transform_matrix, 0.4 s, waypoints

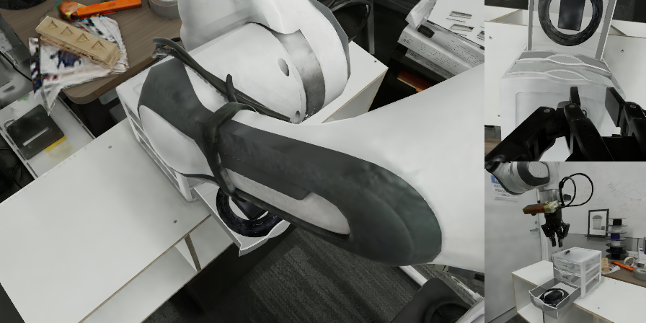R 594 -50 240, 12 0 -99, -11 99 -2, 33. Camera 315 141 786, 35 -30 -89, -65 -76 0
matrix: -0.987 -0.108 0.118 0.594 -0.109 0.994 -0.003 -0.050 -0.117 -0.015 -0.993 0.240; gripper: 0.033

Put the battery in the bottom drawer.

matrix: -0.956 -0.293 0.001 0.673 -0.293 0.956 0.003 -0.040 -0.001 0.003 -1.000 0.234
